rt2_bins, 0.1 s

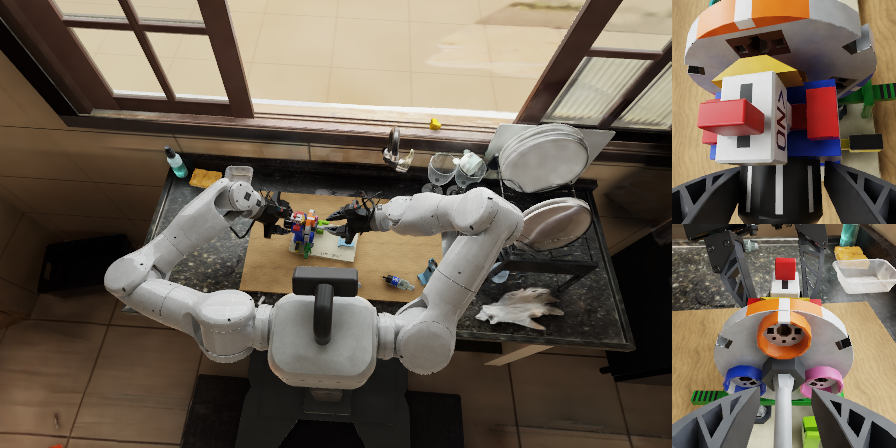R 384 15 143, 11 87 -49, 99 -12 0, 30. L 396 145 117, 17 -51 -85, -96 12 -26, 54. Camera -178 -25 1209, 47 2 -88, 6 -100 1

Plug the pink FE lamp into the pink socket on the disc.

0 125 125 130 126 128 130 170 128 128 128 128 128 128 102
